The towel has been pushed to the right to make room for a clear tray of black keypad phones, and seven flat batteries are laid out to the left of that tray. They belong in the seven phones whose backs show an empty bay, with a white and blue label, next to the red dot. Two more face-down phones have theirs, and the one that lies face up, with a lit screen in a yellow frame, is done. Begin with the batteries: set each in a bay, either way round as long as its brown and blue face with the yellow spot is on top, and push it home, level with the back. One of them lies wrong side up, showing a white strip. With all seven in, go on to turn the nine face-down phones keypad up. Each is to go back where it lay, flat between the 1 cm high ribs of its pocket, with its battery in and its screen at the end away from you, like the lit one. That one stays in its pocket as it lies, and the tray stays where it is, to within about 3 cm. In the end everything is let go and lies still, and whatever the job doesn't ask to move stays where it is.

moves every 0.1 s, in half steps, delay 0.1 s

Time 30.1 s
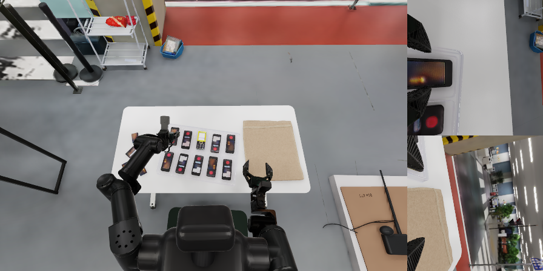C565 R568775346513511599598512486095e557745198 L443795399504583556600501492057e402709297

L481416563486496501500
L480432557486496501500
L482442553488496503500
L485460539492496501500
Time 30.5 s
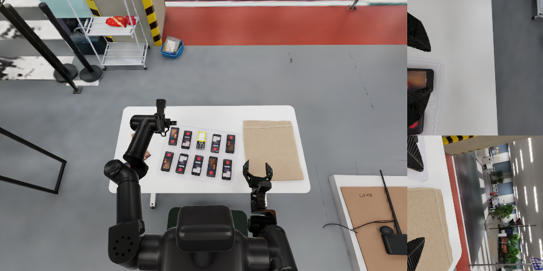C565 R568775346513511599598512486095e557745198 L438783408503589545600500494057e413698307

L492466531
L493482516
L497490508
L500494504
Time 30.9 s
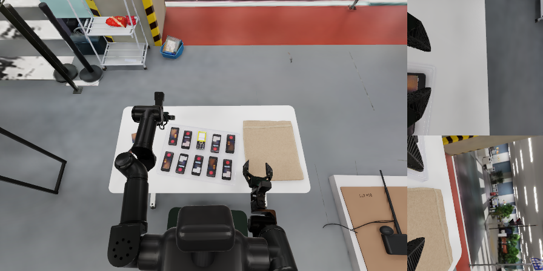C565 R568775346513511599598512486095e557745198 L437780412502590544600500495057e422693311

L502494502
L502494502
L502494504
L500496504
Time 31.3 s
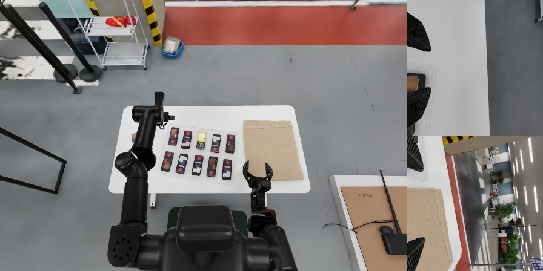C565 R568775346513511599598512486095e557745198 L437779412502590544600500495057e422693311

L500498502
hold
hold
hold
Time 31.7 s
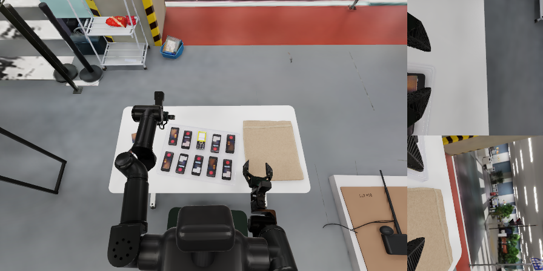C565 R568775346513511599598512486095e557745198 L437779412502590544600500495057e423693311

hold
L498502500e504498500
L490506495498498502500e502500500
L475514490496494502500e500502500
L467522486494490500500e496502498
L451530480494488502500e490504497
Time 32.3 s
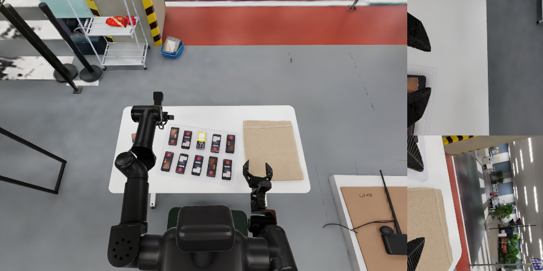C565 R568775346513511599598512486095e557745198 L434781411501590543600500498057e422693311

L440536476494486502500e484506495
L428538473492484501500e484506495
L418540470492482503500e488506495
L412538470492480503500e484506495
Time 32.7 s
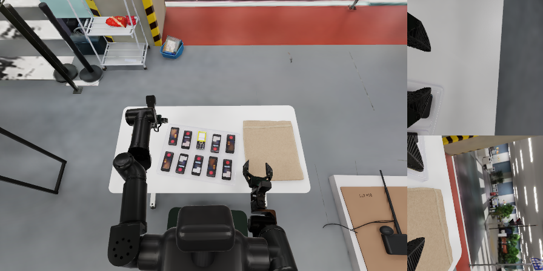C565 R568775346513511599598512486095e557745198 L422787407497592539600499510057e419694310

L398538467494478504500e482506493
L394534466494474504500e476506492
L382532463493476508500e480508493
L388524468498474506500e475506490
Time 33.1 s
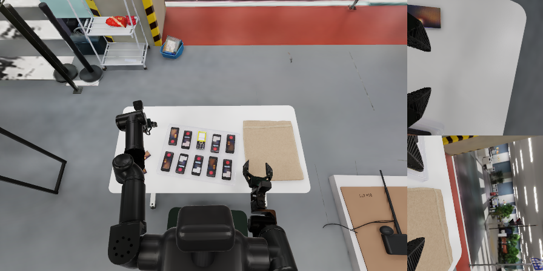C565 R568775346513511599598512486095e557745198 L402793401489593534596501527057e416695309

L384518467500474506500e465504487
L372508469501474508500e469504488
L376500473503476508500e477506490
L379492477503476508500e486508493
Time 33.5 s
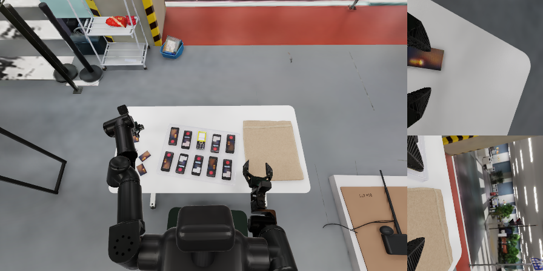C565 R568775346513511599598512486095e557745198 L380795396480592533590503543057e411696307

L385484482505478508500e494512494
L400478491510480507500e490510493
L408472497512484507500e485510491
L412464502512486507500e483512489
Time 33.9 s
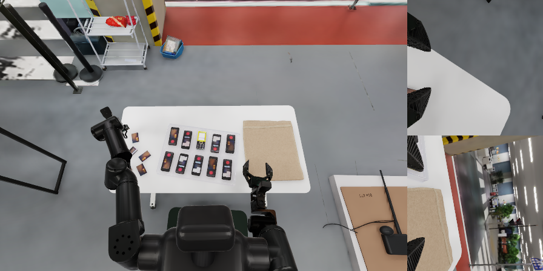C565 R568775346513511599598512486095e557745198 L359789395471589536583505556057e408697305

L423460506511490509500e481518487
L427456507509496513500e483526485
L431456507507500517500e481530483
L443452514509504517500e477530480
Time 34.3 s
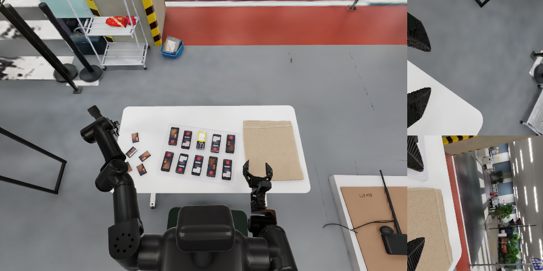C565 R568775346513511599598512486095e557745198 L348781398467584542579500561057e406698304

L461454519507508517500e479530480
L480464521505512516500e481524483
L499478518503514512500e485522483
L515490513501514508500e487522485
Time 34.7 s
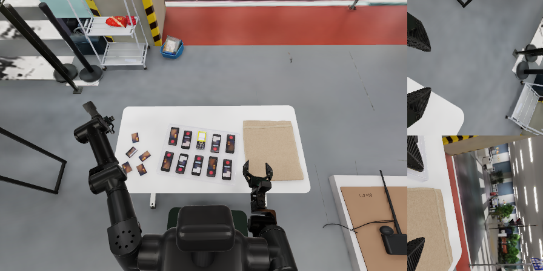C565 R568775346513511599598512486095e557745198 L346773404465579551583502555057e402702301

L529500512500516504500e487518485
L541510509498518502500e487516485
L546518503496518502500e487518485
L550526496494518502500e489518485
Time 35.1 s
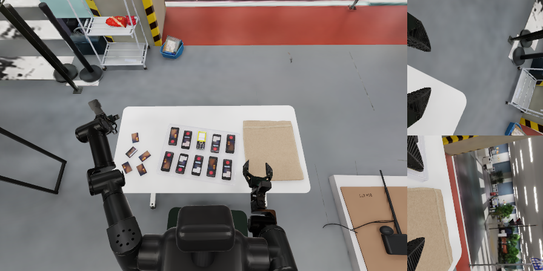C565 R568775346513511599598512486095e557745198 L356773408471578555589501545057e400706298

L555534490492516501500e489518485
L555538486492516499500e489516485
L553542482490516499500e491514487
L550542476490514497500e491512487
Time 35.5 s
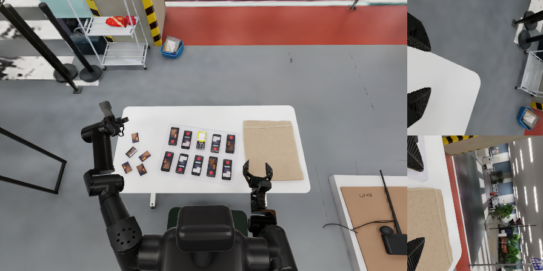C565 R568775346513511599598512486095e557745198 L368780406479582554594501534057e398709295

L548542473490514497500e491512487
L538540473490512499500e493510489
L534536474490508497500e495508492
L528530478492506497500e494506494
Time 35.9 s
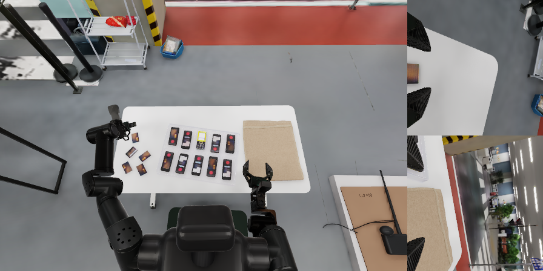C565 R568775346513511599598512486095e557745198 L378787402486585550596500526057e397710294

L517522481494506500500e495506492
L509514489e496506494
L502508494e496504496
L500506496
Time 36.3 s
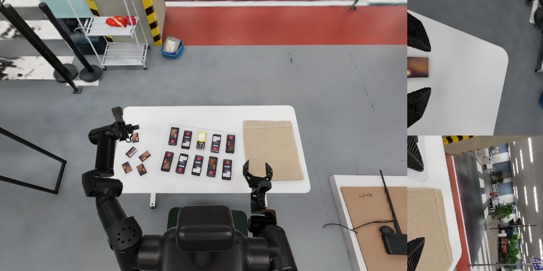C565 R568775346513511599598512486095e557745198 L381790400488587549597500524057e396711293

L498504496
L498502498
hold
hold
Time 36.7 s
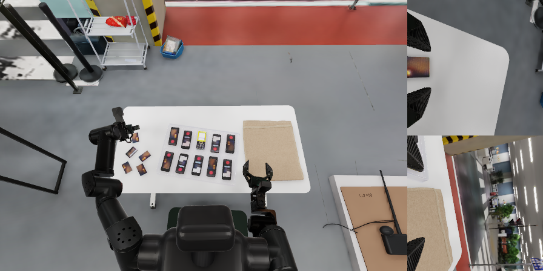C565 R568775346513511599598512486095e557745198 L380790399488587549597500524057e396711292

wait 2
L501512492
L501524488
L504544476
L506556470
L504552470
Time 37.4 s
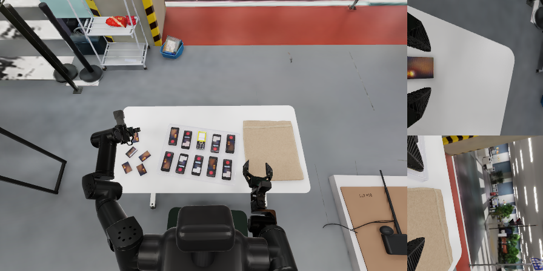C565 R568775346513511599598512486095e557745198 L381797396488586549597500524057e395714290

L502538478
L501516490
L502506496
hold
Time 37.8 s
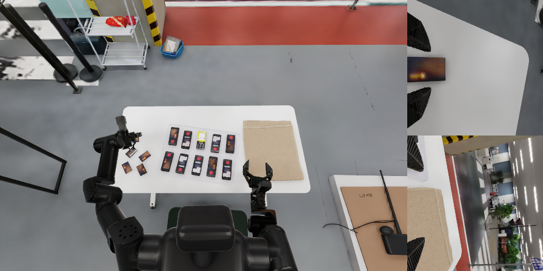C565 R568775346513511599598512486095e557745198 L381802393488587548597500524057e395718287

hold
L500512500
L500524502
L502534496
L504532498
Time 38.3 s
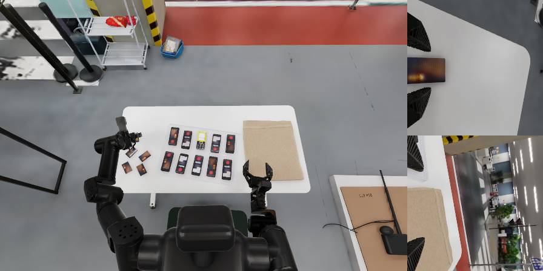C565 R568775346513511599598512486095e557745198 L381805393488587549597500524057e396718287

L502522500
L502516500
L502504502500500500493
L504502500500500500493
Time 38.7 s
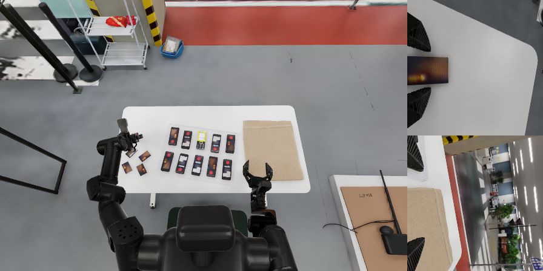C565 R568775346513511599598512486095e557745198 L381809393488587548597500524056e397719288

L504500502500500500481
L504500502500500500484
L502500500500500500489
L502502498500500500493
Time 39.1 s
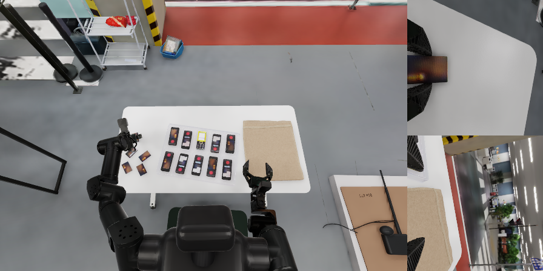C565 R568775346513511599598512486095e557745198 L381809393487586549597501524043e397719288

L502502498500500500493
L500502498500500498493
hold
hold
